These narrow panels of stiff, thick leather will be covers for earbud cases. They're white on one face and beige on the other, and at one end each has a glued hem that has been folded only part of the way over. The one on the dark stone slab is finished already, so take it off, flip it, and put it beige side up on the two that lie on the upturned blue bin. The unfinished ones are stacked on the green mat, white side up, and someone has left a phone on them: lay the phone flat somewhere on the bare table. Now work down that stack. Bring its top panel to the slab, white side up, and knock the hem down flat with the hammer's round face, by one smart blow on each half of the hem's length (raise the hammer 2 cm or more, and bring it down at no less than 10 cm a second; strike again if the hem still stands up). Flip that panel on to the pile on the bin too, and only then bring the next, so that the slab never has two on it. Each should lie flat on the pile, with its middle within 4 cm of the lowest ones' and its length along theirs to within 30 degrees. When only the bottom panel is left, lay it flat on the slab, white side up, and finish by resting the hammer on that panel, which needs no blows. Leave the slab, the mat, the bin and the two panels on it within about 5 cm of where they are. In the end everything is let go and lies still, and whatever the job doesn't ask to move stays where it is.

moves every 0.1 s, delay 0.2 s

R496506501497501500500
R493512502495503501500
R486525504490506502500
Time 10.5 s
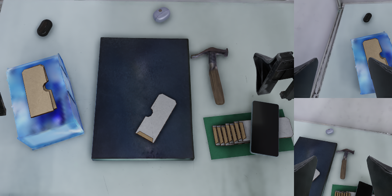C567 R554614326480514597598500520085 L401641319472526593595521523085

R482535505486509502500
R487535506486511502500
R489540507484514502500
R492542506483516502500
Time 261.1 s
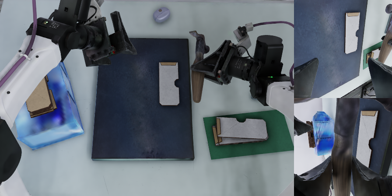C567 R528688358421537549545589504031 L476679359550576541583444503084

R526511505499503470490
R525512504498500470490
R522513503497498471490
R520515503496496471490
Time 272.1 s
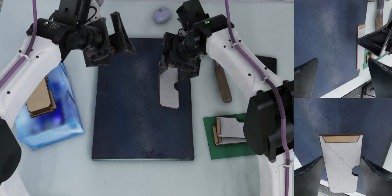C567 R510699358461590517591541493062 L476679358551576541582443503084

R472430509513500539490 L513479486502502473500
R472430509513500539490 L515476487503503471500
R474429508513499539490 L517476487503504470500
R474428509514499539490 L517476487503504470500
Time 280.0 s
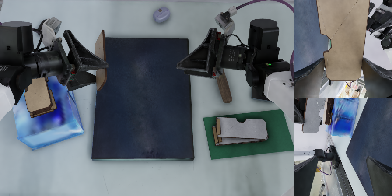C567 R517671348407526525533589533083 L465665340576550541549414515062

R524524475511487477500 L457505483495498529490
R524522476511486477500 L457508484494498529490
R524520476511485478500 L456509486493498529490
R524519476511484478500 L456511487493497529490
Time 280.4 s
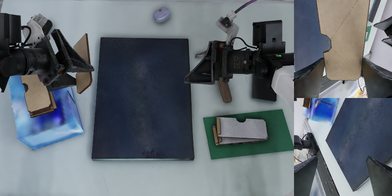C567 R523676343412542521547574549083 L454665337558570542569431520062

R524519476510484479500 L455513488492497529490
R524519476510483479500 L455515488492496529490
R524518477510483479500 L454513489493496529490
R523517478509482480500 L454512490494496529490
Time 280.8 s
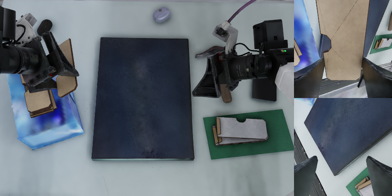C567 R529681339420558517554556564083 L442668336536585540584453525062

R523517478509481480500 L454511491494496529490
R523518478507480480500 L456512492494497528490
R522519477507479481500 L458513493494497526490
R521521475505478481500 L465517493495497521490
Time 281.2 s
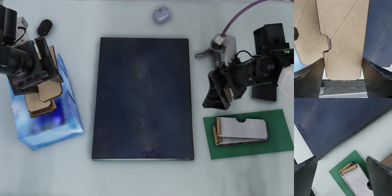C567 R535685335430570514553538575083 L432671334513592537592474531062

R520522473504477481500 L473521493496498517490
R520525471503477481500 L482523493496499511490
R520526470502477482500 L488520495498500507490
R521526471501476483500 L493511499500501504490
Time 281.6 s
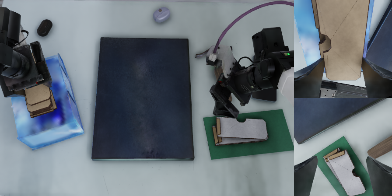C567 R542690332444582511543517589083 L422677333492594532594496535062

R521525472501476483500 L495506500501501503490
R520526473500476484500 L496502499
R518526474499477485500 L496501498
R513521478498482490500 L496501497
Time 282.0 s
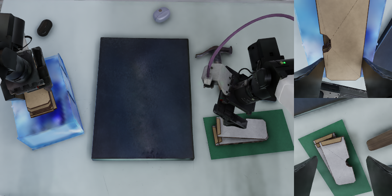C567 R548696327457590508526505596083 L421680333489594532594499535062

R508520483498487493500 L496501496
R504519486497491496500 L497501496
R502519487496493497500 L498500497
R501518488496494498500 L498498499
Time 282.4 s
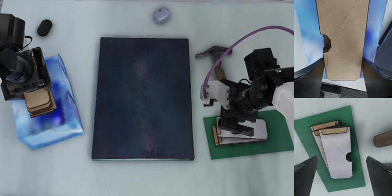C567 R553701323466594504512500599083 L420681333488594531594500535062

R500517488495495499500 L499496500
R499517487494496499500 L500496500
R498517487494497500500 L500496500
R497518487493497500500 L500497500
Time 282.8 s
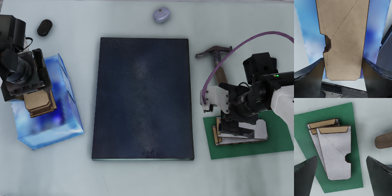C567 R554704323468595505508497600083 L420681332488594531594501534062

R497518486493497500500
R497515486492498500500
R497514485492498500500
R498513485491498500500
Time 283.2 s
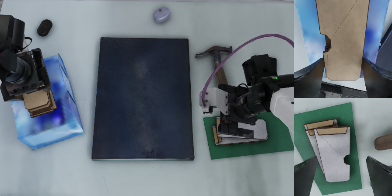C567 R554706323468595507507495600083 L420681332488594532594501534062

R498513484491498500500
R498513483491498500500
R498512484491498500500
R498508487493499501500
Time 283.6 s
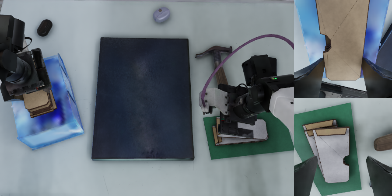C567 R554707323469595506507496600083 L420681332488594532594501534062

R498503492496499501500
R498500495
R498499497
R498499499
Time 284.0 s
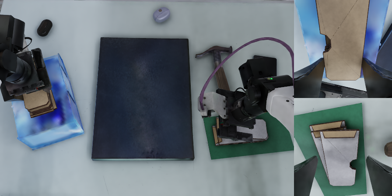C567 R554709320469595500505501600083 L420681332488594532594501534062

R498498500
R499498501
R499498501
hold
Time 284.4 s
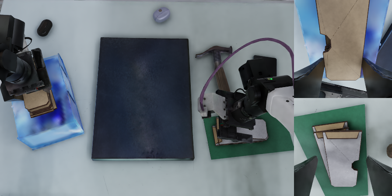C567 R553709320468595499505502600083 L420681332488594532594501534062

R500499501
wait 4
R502502501501499504500 L500500500500500500523
R504506501501498508500 L500500500500500500523
R504511502501498508500 L500500500500500500520
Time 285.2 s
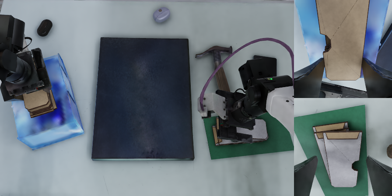C567 R553709319468595499505503600083 L420681332488594532594501534063

R504514504502499506500 L500501499
R500511505502499503500 L500496499
R499508504 L501491500
R500505505 L509483503500501497500
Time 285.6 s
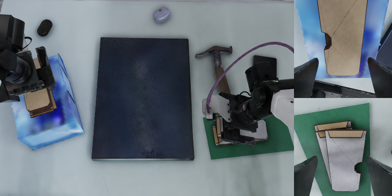C567 R554711318463593499503503600083 L420681332488594532594501534084

R500505503 L516478506501502495500
R501505502 L529484510500504491500
R501505502 L541495512499506488500
R501505501 L546505513497507487500
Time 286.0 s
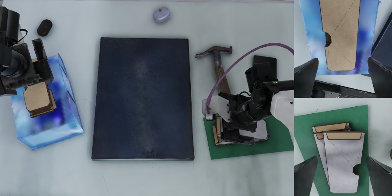C567 R554712319462592500503501600083 L420673335489592537594498534084

R501504501 L548508514497507486500
L549506517499507485500
L551503520501507484500
L553504523502507483500
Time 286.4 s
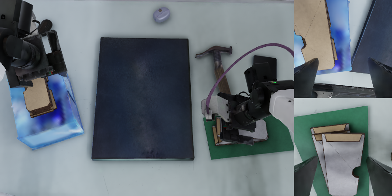C567 R554713319462592499502502600083 L432671339500593538596489527084

L554504526503507482500
L554506526503507482500
L555508526504507482500
L555509527504507482500
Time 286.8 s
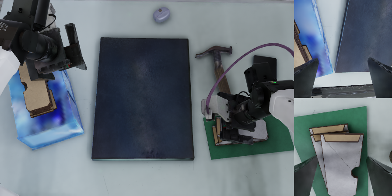C567 R554713320461592500502501600083 L445672344515591539595476520084

L555510527505508482500
L542508521503506485500
L539507520503505486500
L536506517503505487500
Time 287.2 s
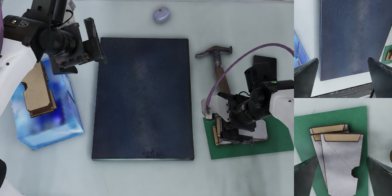C567 R554713320461592500502501600083 L458674350529587540592463513084

L536507517503505488500
L535508515503506489500
L531508513502505490500
L526506511502504491500
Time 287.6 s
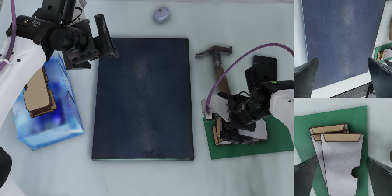C567 R554713320461592500502501600083 L465675354538583542589455509084

L523506509501504492500
L521506508501503493500
L521508507500504493500
L521508507500504493500
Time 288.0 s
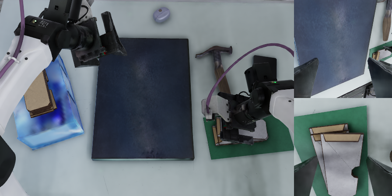C567 R554713320461592500502501600083 L470676357543580543587450506084

L521508506500504493500
L519507505500503494500
L516505504500503495500
L514505503500503496500
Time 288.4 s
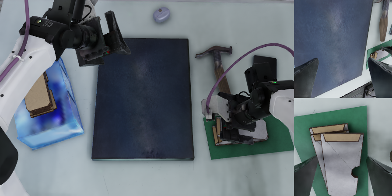C567 R554713320461592500502501600083 L472677358546578542585448504084

L512506502499503496500
L511506502499502496500
L511506502499502496500
L510505502499502497500
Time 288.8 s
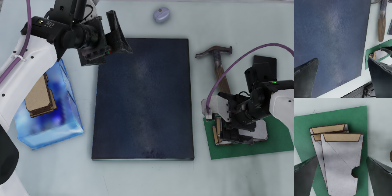C567 R554713320461592500502502600083 L473677358547577543584447504084

L507504500
L503502500
L501499500
hold
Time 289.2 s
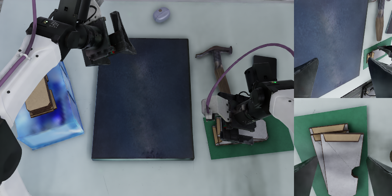C567 R554713320461592500502502600083 L476679359550576541583444503084

hold
hold
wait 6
R500500500500500500466
R500500499500500500466
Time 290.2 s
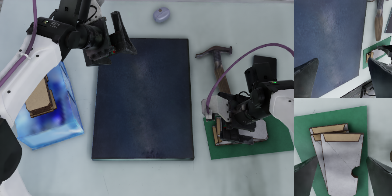C567 R554713320461592500502502600083 L476679359550576541583444503084

R500500499500500500476
R500500500500500500489
R500500500500500500489
R500500500500500500489
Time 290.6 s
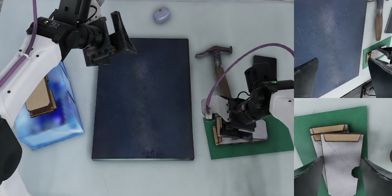C567 R554713320461592500502502600062 L476678359550576541583444503084

R500495500
R500489500
R498478501500501500490
R497467502500503500490
R491462512501508500490
R485461521503514500490
R478469526503521499490
R473476528502525499490
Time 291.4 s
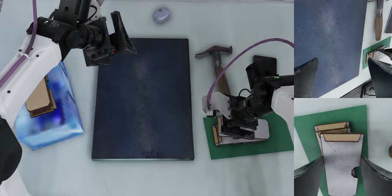C567 R553708320461592498506504600062 L476678359550576541583444503084

R472481531501529498490
R473484537502531498490
R473486541502533497490
R473486541503533497490
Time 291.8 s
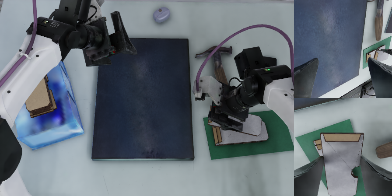C567 R546703325462593503524506597062 L476679359550576541583444503084

R472485542504534497490
R472484542505534498490
R472485542505534498490
R473487542505534498490
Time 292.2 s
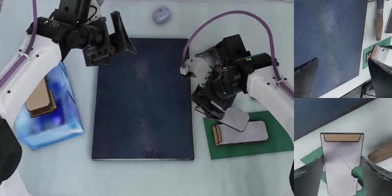C567 R538702333467594510549508587062 L476679359550576541583444503084

R473489541505534498490
R473491540505534498490
R473492539506533498490
R473492539506533498490
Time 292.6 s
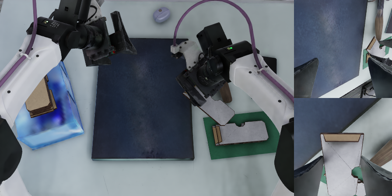C567 R530701342474595517572507569062 L476679359550576541583444503084

R474492537505533498490
R474492536505534498490
R475493535505534497490
R475493533504534497490
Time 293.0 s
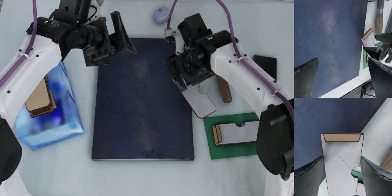C567 R522702352482596523588505547062 L476679359550576541583444503084

R477494531504532497490
R479495529504531497490
R485500522504526497490
R490504517504521496490
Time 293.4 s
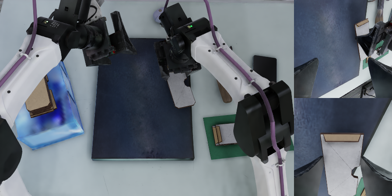C567 R514703361490596526598504522062 L476679359550576541583444503084

R495501510504515497490
R497501509505510497490
R498500510507506498490
R497500511508504498490
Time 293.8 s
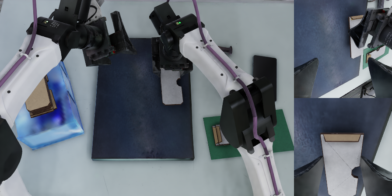C567 R512708363497597524600502505062 L476679359550576541583444503084

R497500511508503498490
R496499511508503499490
R495498513508503499490
R495500512508503499490
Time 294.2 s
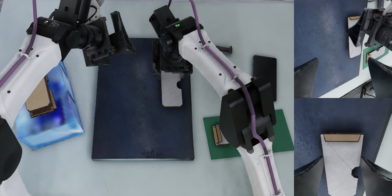C567 R512710363498597524600501502062 L476679359550576541583444503084

R495498512508502499490
R496499512508502499490
R496500511508502499490
R496499511508502499490
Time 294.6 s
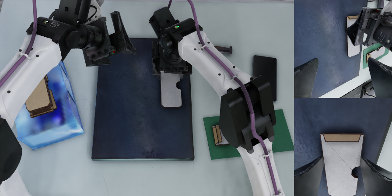C567 R512712363498597524600501502062 L476679359550576541583444503084

R496499511507502499490
R496499511507502499490
R496499511507502499490
R496499511507502499490
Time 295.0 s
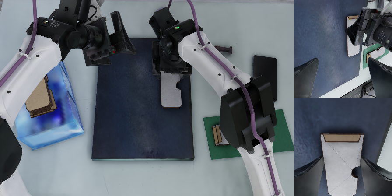C567 R512712363498597525600501502062 L476679359550576541583444503084

R496499511507502499490
R496499511507502499490
R496498511506502499490
R496498511506502500490
R496498511506502500490
R497498510505501500490
